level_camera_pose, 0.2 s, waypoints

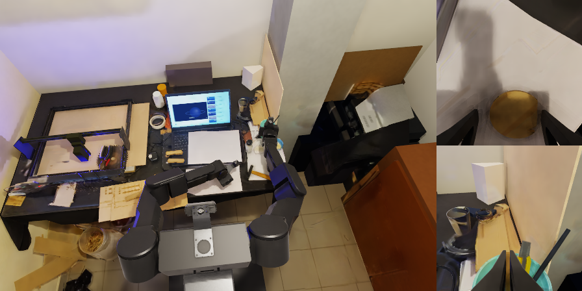R 245 1192 889, 7 19 98, 100 0 -7, 3. L -2 1315 596, 15 98 10, 54 0 -84, 61. Camera 1335, -2 85 52, 100 3 0
R561798472507519598600500493003 L500829399515598510554500416061

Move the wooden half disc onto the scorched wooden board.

R561800471507521598600499494000 L500830398515598510554500416062
